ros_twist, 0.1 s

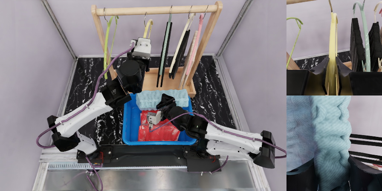R 224 -78 238, 78 54 -33, 35 7 94, 45. L 311 28 490, 98 -16 9, -15 -99 -8, 11. Camera -165 22 957, 50 0 -87, -1 -100 -1

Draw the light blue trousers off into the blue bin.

right_twist: {linear: {x: -0.091, y: -0.009, z: -0.011}, angular: {x: -0.02, y: 0.21, z: -0.01}}
right_gripper: {position: 0.000}
left_twist: {linear: {x: 0.096, y: -0.015, z: -0.002}, angular: {x: 0.04, y: -0.01, z: -0.02}}
left_gripper: {position: 0.000}
